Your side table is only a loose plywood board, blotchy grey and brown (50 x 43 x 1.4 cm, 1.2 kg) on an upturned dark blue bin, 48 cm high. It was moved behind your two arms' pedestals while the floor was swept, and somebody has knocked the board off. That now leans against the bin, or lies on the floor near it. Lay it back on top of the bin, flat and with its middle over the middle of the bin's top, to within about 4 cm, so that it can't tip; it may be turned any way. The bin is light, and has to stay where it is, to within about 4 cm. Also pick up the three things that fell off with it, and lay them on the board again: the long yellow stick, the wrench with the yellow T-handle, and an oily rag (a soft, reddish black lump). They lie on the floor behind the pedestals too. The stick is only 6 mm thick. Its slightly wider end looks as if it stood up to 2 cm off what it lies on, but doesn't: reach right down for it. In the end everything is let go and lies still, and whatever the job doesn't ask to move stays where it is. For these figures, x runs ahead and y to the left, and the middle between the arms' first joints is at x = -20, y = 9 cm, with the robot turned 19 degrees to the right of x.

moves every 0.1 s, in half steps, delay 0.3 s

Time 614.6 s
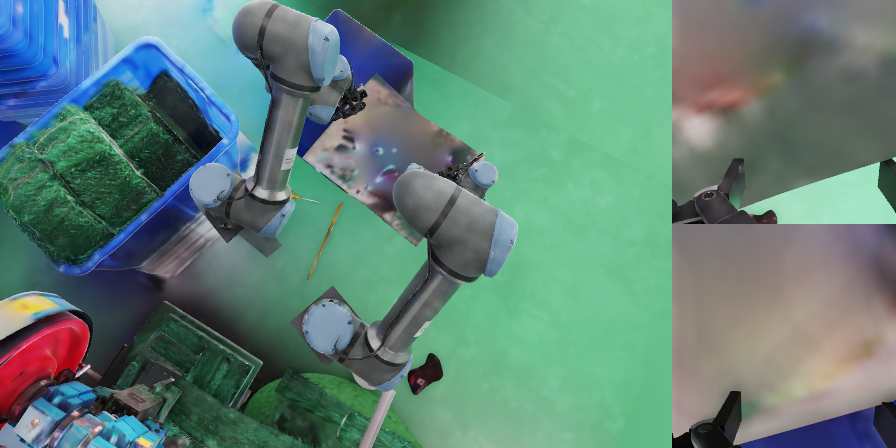C578 R516857436515599507410516459088 L594856341485599492589517541088

R474504583 L450500597502502501500
R474506583498504499500 L451500599
R472504585 L448498600
R475504584 L449498598
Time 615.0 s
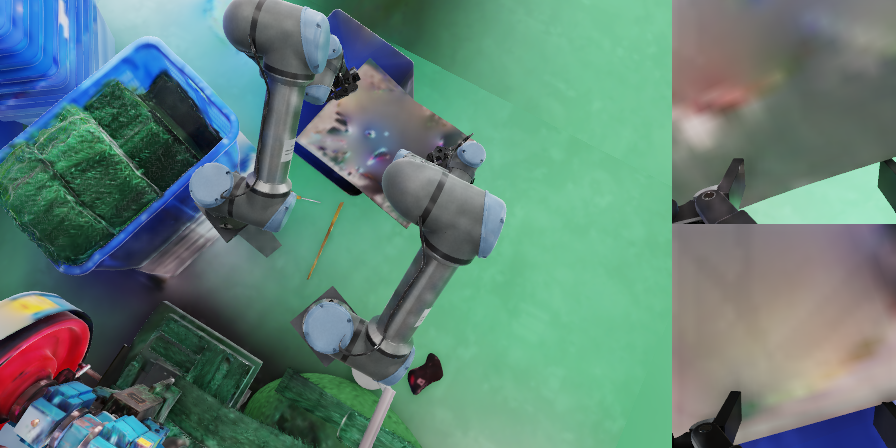C578 R510857451514599506410516459088 L587856355485599493590517540088

R476504583499502497500 L450498597503502502500
R475506584 L448498600
R475506582497504498500 L449498598
R474506583 L448498600
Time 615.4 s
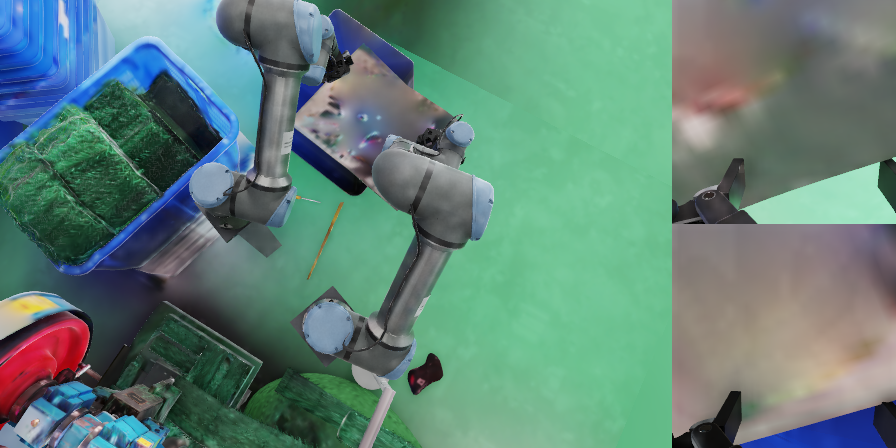C578 R504857469514599506409516461088 L579857372485599493590517539088

R475506582 L448496597502502501500
R477506581498502499500 L449498598
R475506584 L446498599
R476508583498504499500 L449498598
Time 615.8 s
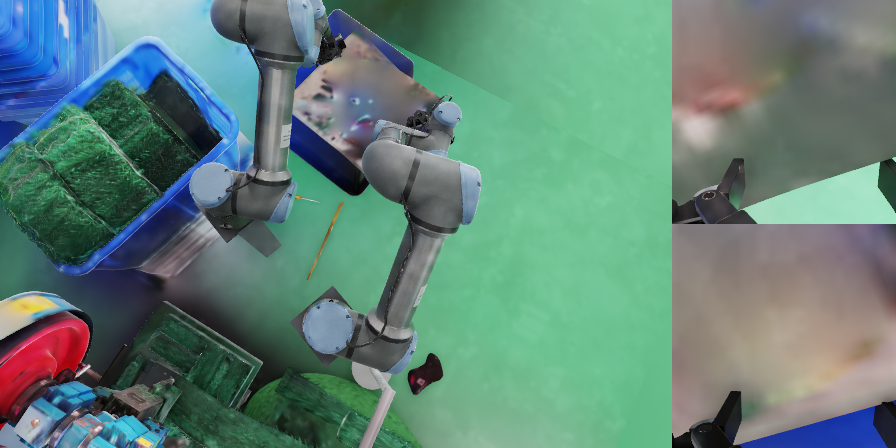C578 R498858484515599506409516462088 L572857386484599493591517538088

R475508584 L445496601503500499500
R476508583 L446498599
R477508581497502498500 L449500598502502501500
R475508584499504497500 L445498601
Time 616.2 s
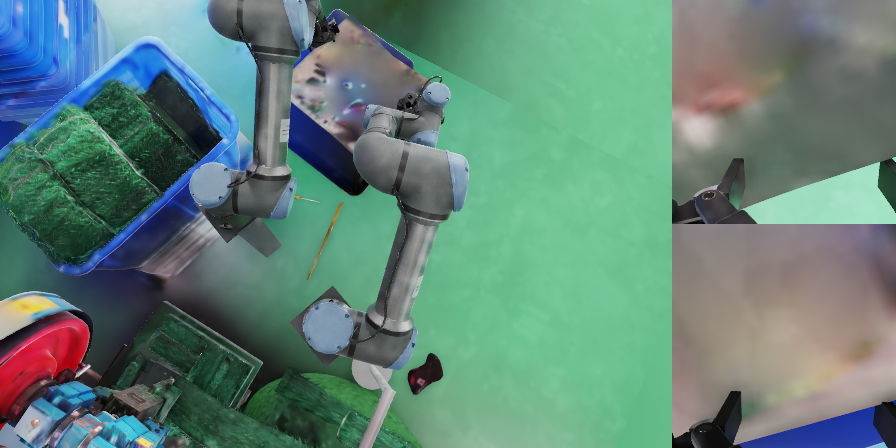C578 R492859503515599506408516463088 L564858403484599493592517537088

R477510581 L448498597
R477510581 L446498596504500501500
R477512581498502499500 L448500597
R486524560 L455514578
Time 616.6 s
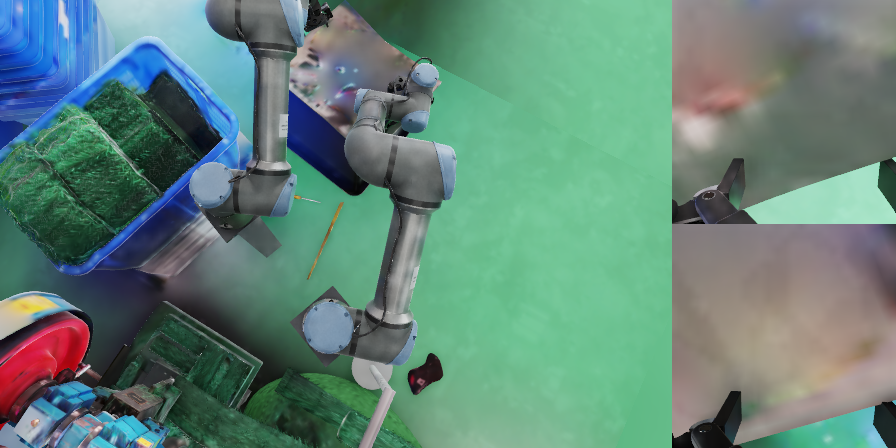C578 R486859519515599506408516465088 L557859419484599493592517535088

R492536545 L462526564
R502544516 L474532536
R507544504 L479528524
R510532492 L485518516
